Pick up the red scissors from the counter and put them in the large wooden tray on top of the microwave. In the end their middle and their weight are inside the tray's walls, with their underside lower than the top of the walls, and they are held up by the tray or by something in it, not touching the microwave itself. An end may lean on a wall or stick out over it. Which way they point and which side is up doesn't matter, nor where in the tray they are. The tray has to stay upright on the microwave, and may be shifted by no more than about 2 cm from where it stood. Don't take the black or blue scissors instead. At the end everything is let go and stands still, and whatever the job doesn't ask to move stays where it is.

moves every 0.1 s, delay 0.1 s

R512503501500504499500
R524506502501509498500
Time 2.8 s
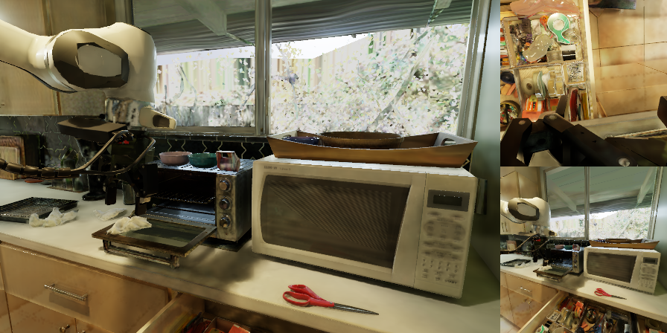C510 R434553386489599495413493549089e360472302

R539509504501514496494
R550511505501517495494
R556511506500518494495
R558511507500519494500
R559510507500519493500
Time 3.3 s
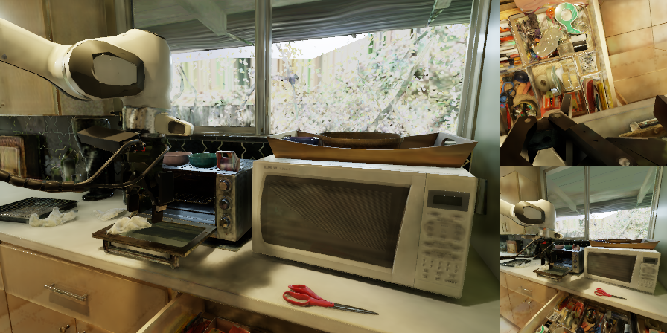C510 R445557386492600498422495562083e364471306

R559510507500519493500
R544506506499514495500
R544506505499514495492
R547506506500515494492
R553507506500517493494
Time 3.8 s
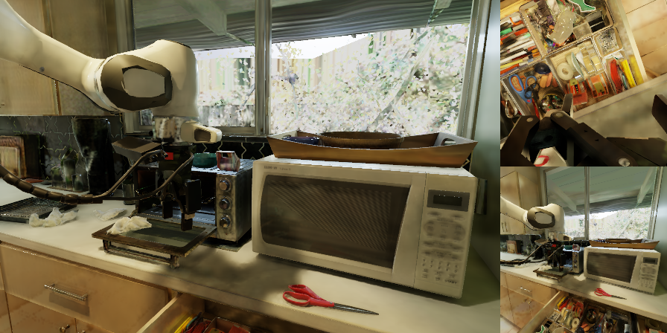C510 R461561388497600500434498575078e371471315

R557509505500519493500
R559510505500519494500
R560511506500519494500
R546507506500514495500
R545508507500514495492
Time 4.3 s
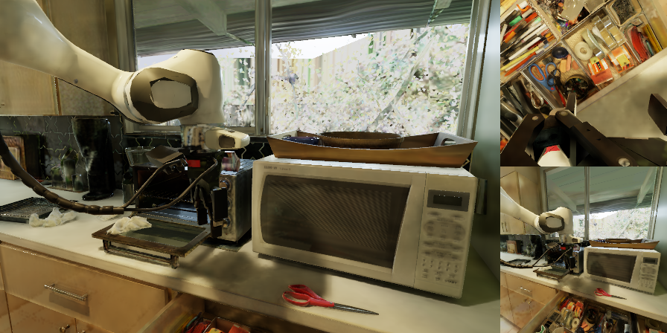C510 R478565389503600500451501587075e378472323

R546508508501516495492
R551509507502518494494
R555512507502519494500
R557514507502519494500
R558515509502519495500
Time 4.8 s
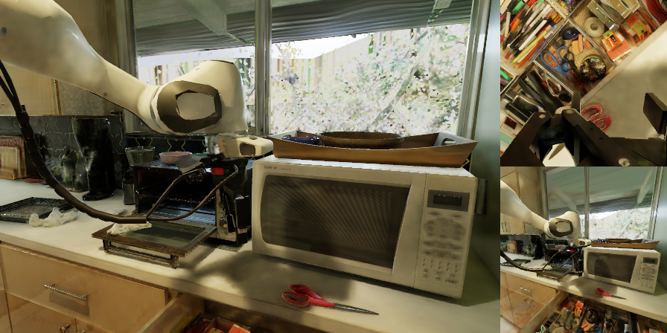C510 R493569390509600499468504595066e386475330

R558516509502519495492
R558517510502519494492
R558517510502519494494
R557518510502519494500
R557518509502520494500
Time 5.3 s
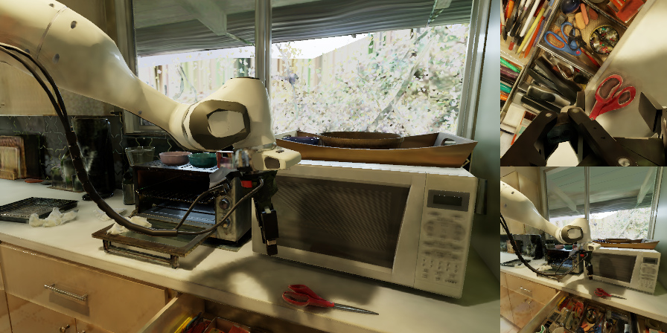C510 R510575391515599498490504599058e396481339

R558518509502520494500
R556518509502519494492
R551516509502516494492
R545514508502514495494
R539511508502512496500
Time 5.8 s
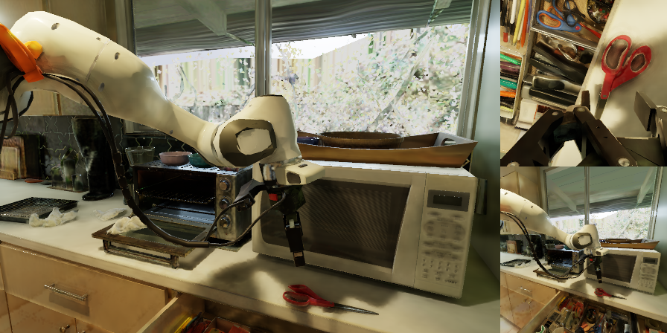C510 R526582392520598494512503599050e406490348

R534508507502510496500
R527505506502508497500
R523503505502507497500
R520502504502506498500
R518502504502506498500
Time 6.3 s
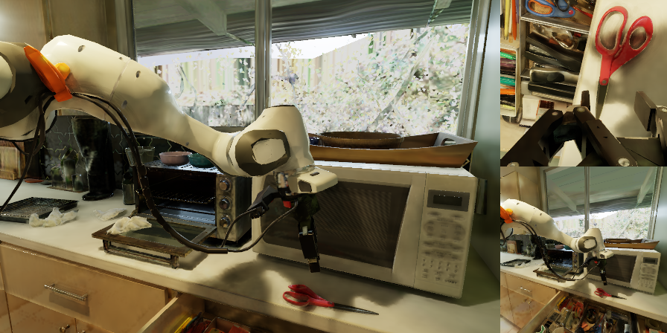C510 R534586394523597493521502598050e411497351

R517502503502505498500
R516503503502505498500
R515503503502505498500
R513501503502504499500
R511500503502503499500
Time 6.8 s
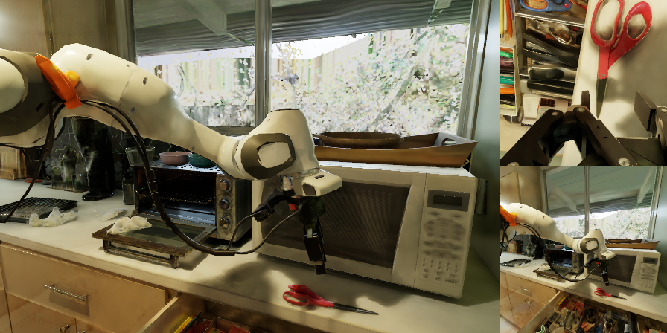C510 R538587394524597492525502597050e413499353

R509499503501502499500
R507498502
R506498502
R506498501
R505498501
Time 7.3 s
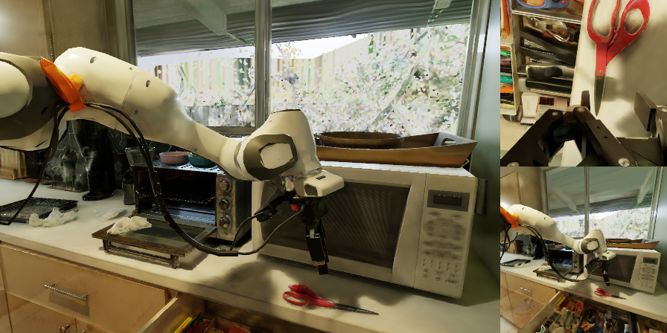C510 R539587395525597492526501596050e414501353

R503499500
hold
hold
hold
R498500500
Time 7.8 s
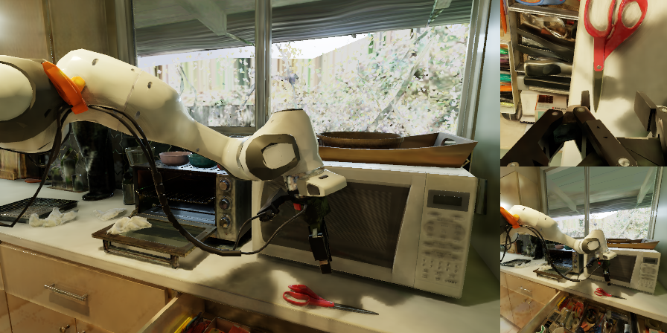C510 R541587395525596493527500596050e415501353

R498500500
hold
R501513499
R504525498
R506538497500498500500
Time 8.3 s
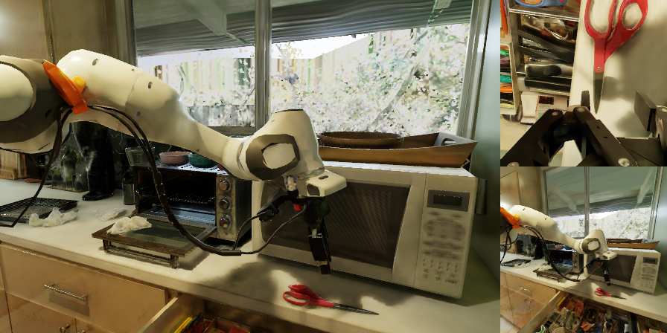C510 R540588394524597492528501596050e415502354

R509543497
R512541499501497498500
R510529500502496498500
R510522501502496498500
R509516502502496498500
